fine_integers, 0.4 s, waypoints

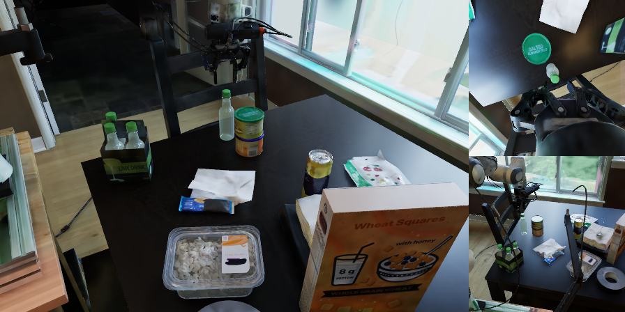R 671 -101 201, -1 1 -100, -92 38 1, 54. Camera 197 -922 602, 43 69 -58, 85 -52 0
67142,-10063,20077,17433,-26078,-189,5415

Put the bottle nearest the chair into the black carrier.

67145,-10449,15808,17439,-26084,-161,5397
